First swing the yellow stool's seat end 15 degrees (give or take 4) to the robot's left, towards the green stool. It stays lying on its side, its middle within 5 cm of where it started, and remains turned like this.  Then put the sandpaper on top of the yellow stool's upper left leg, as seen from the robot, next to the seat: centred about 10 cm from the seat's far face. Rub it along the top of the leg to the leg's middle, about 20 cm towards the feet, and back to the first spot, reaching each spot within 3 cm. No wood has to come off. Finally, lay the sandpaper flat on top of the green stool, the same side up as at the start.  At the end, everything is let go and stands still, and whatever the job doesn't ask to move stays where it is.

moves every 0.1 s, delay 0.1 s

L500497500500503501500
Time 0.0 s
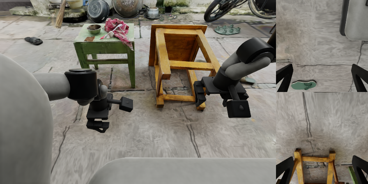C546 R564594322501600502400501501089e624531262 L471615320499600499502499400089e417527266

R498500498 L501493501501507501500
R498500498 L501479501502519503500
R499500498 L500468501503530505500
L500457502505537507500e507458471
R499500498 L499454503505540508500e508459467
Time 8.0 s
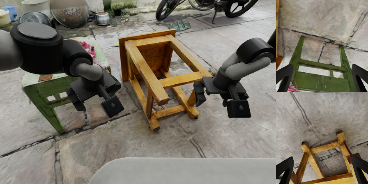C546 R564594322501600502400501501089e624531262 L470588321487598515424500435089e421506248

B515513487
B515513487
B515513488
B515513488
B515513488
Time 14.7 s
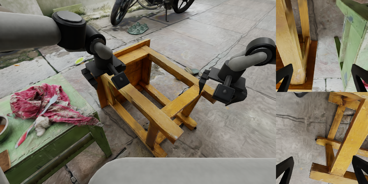C546 R571595333492600499420494560089e623526260 L473592351487598516426501433089e426515273

R520498530499544506500 L514536563
R520499530498543506500 L514535559498500501500
R519506530498543507500 L512526540
R515513531498543508500 L511517523
R515526530498543508500 L507508509
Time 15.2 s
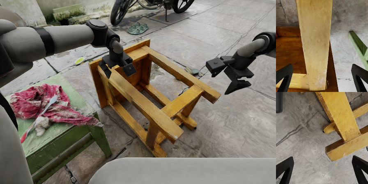C546 R584595349486599508489491599089e623529262 L478605379487598515425500433089e439531295

R513535530498543508500 L499503503
R512542528497542509500 L498502498
R511544528497542509500e484546529 L497502498
R507537524498535508500e483540525 L497502498
R504527520499527506500 L497502498
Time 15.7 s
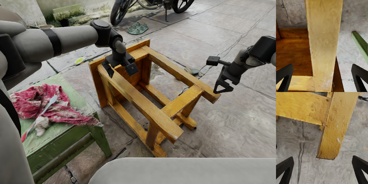C546 R594612364484597517562496579089e619547273 L479606381487598515425500434089e441532297

R498513512500514504500 L498502499
R495508504499505503500
R496504500
R498502500
R497501500
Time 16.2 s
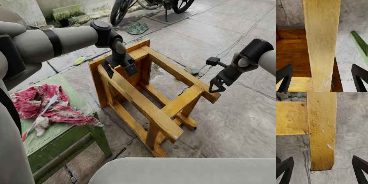C546 R595617368484597520575499566089e615555278 L479607381487598514425499434089e441533297

R497501500
R497501500
R498501499
hold
hold
hold
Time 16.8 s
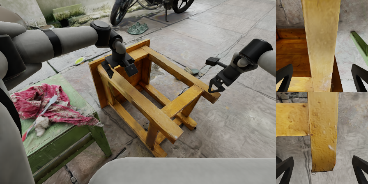C546 R595618368483597520575500566089e615556278 L479607381486598514425499434089e441533297

R500506502 L500506500
R500512503 L499513500
R499530504 L499531500
R500544505 L500545500500500498500
R499540501500500500483 L504539499500501497483
R498527498499499500483 L506527498500501498483
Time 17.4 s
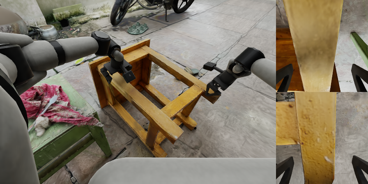C546 R595628370482596520576500565086e612561279 L475618381486598514426499433085e442538298

R500510501500499499478 L506510501500501499479
R500501504501499499489 L503502501500500499489
R501499503501500499483 L502500500501500499484
R501498503501500499490 L502500500501500499491
R501497502501499499484 L501496500500500500484
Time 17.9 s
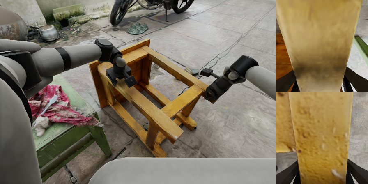C546 R594634369482597519576502565053e611564279 L478623381487598514425500434055e443541299

R501496502501499499490 L500493499500500500486
R502494502501500499485 L499491500500500500481
R502494502501500499485 L499489499500500500481
R501496502501500500485 L499490499500500500481
R500496502 L500491499
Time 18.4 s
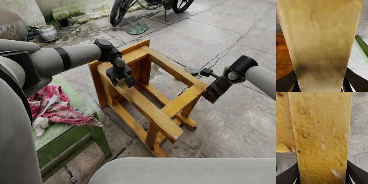C546 R594634369482597519576501565051e611564280 L478623381488598514425500434054e443541299

R501497501 L501491500
R501497501 L501491500
R501497501 L501491500
R501497501 L501491500
R501497501 L501491500
R501497501 L501491501
R501497501 L501491501
R501498501 L501491500
R501497501 L501491500
R501498501 L501491500
R501498502 L501491501
R501498502 L501491501 B500496505
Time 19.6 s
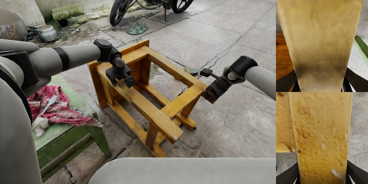C546 R594634369482597519575501566050e611564279 L477623380488598514425500434054e443541299

R501498502 L501491501 B500491510
R501498502 L501491501 B500486514
R501498502 L501491501 B500482515
R501498502 L501491501 B500480517
R500498503 L500491501 B499480517
R500498503 L500491501 B499480518
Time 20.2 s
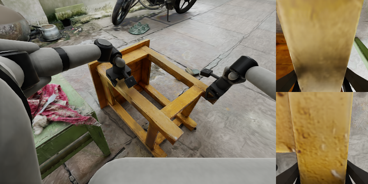C546 R594634368482597518575502566051e611564279 L478623380488598514425500434054e443541299

R499498504 L500492501 B499480518
R499498504 L500491501 B499480518
R499498504 L499491501 B500480518
R500498504 L499491501 B500480518
R500497505 L499491502 B500480518
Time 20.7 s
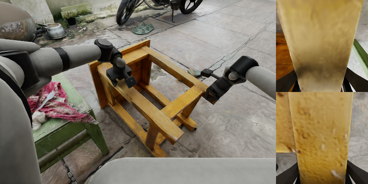C546 R594634368482597518576502565051e611564279 L478623380488598514425500434054e443541299

R500498505 L499492502 B499480518
R499498507 L498492502 B499480519
R499498507 L498492502 B499480519
R499497506 L497492502 B499480519
R498497506 L497492502 B500480520
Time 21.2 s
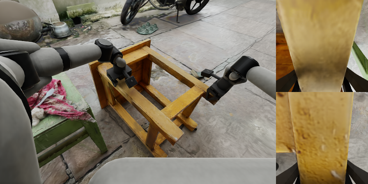C546 R594634367482597517576502565051e612564279 L478623380488598514425500434054e443541299

R499497506 L498492502 B500480524
R500497505 L500492502 B500482527
R500497504 L502492502 B500485528
R502497503 L504492503 B500484531
R501497504 L503492503 B500484526
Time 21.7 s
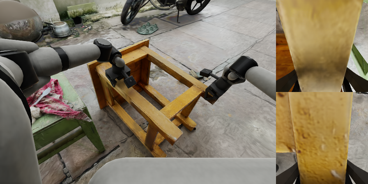C546 R594634368482597518575502566051e611564279 L477623380487598513425499434054e442541299

R500497505 L499493503 B500482523
R497498506 L494493503 B500478521
R495498506 L493492502e497495498 B499478518
R494498506 L491493503 B499478519
R496498504 L493493503 B499478523
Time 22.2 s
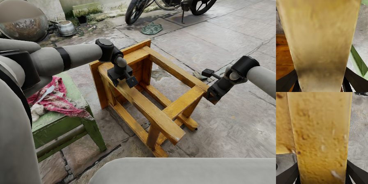C546 R595634368483597518576502565051e612564279 L479622380488598513425500434054e443541299

R498498503 L495493503 B499477526
R499498503 L496493504 B499478521
R499498503 L496493504 B499479520
R499499503 L496493503 B499481519
R499499503 L496493503 B499482519
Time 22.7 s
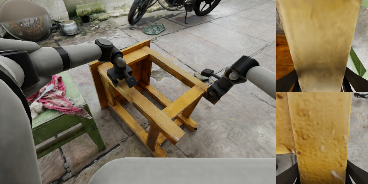C546 R595634368482597518576502565051e611564279 L479622379488598513425500434054e443541299

R499498503 L495493503 B499481519
R498498503 L495493503 B499479521
R498498503 L495493503 B499481521
R499498503 L496493503 B499482519
R499499503 L496493503 B499482518
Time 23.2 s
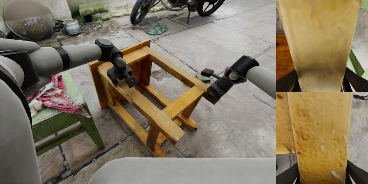C546 R595634368482597518576502565051e611564279 L479622380488598513425500434054e443541299

R499499503 L495493503 B499483518
R499498503 L495493503 B499482518
R498498503 L495493503 B499481519
R498498503 L495493503 B499480519
R498499503 L495493503 B499480519
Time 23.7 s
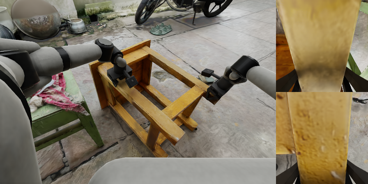C546 R595634368482597518576502565051e611564279 L479622380488598513425500434054e443541299

R499498503 L494493503 B499480519
R497498505 L495492502e498496499 B500485516
R498499504 L494493502 B500488514
R500498503 L495493502 B500491511
R499498503 L495493502 B499495508
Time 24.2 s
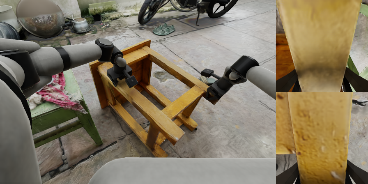C546 R595634368482597518576502565051e611564279 L479622380488598513425500434054e443541299

R499498503 L495493502 B499498506
R499498503 L495494502
R499499503 L495493502
R499499503 L495493503
R499499503 L495495502
R499500503 L496497502
R500503502 L497502501
R500506501500500500490 L499508501500500500490
R500506501 L500509500
R498506501 L501509500
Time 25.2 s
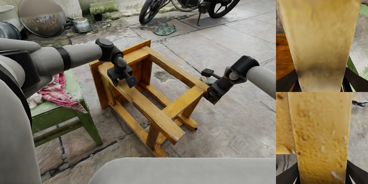C546 R595634368482597518576502565051e611564279 L479622380488598513425500434054e443541299

R497505500500500500520 L500507499500500499517
R498505500500500500520 L498507499499500500517
R497501499500500500534 L498501499499500500532
R498502493498500500520 L499495499500500499519
R500484492498500500511 L501472498500500499510
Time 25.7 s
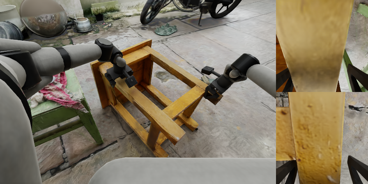C546 R595632371482596521576500565080e611563280 L478623380488598513425500434081e443540299

R500468492 L501450499
R502452495 L494430499
R503448495 L488425495
R506460490 L470435482501501501500
R512472486 L456444474501502501500
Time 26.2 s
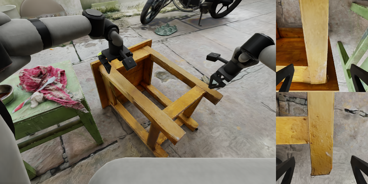C546 R595611371482596522576499565085e615553279 L477595378489599513424501435086e437527293

R519491479496501500500 L442468465500502501494
R523503474496501500500 L435488460499501501494
R521510476496501501500 L436502457499502500500
R517515478495501501500 L438504459500502499500
R508514484496500500500 L439503459
